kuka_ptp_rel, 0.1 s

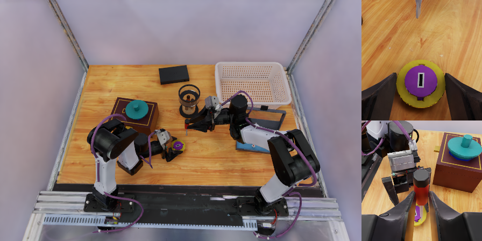R joints 23 93 43 48 -72 -5, 272 -14 198, -10 100 -1, 99 10 4, 18. L joints -32 114 16 86 33 7, 254 38 34, 40 -90 -19, -91 -40 1, 65. Camera -167 0 976, 50 3 -86, 2 -100 -2

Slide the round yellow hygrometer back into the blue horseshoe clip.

R: PTP_REL {A1 1.08, A2 2.56, A3 3.26, A4 -2.89, A5 -1.76, A6 -2.23}
R: GRIP(0.0)
L: PTP_REL {A1 -0.08, A2 -0.01, A3 -0.11, A4 0.11, A5 -0.08, A6 -0.02}
L: GRIP(24.6)
